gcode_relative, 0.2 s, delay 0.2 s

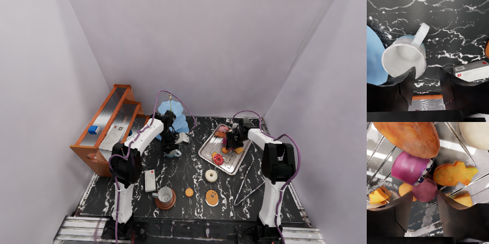R 471 -255 24, 35 26 -90, 23 -95 -19, 43. L 378 136 117, -3 -33 -94, -100 3 2, 45. Camera -77 50 847, 68 1 -74, 4 -100 2

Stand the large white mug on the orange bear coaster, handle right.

T1 G91 G1 X-26.6 Y32.5 Z35.9 A-1.3 B-3.6 C6.2 S0.0
T2 G91 G1 X-2.0 Y1.2 Z-9.0 A0.1 B0.3 C0.1 S44.6
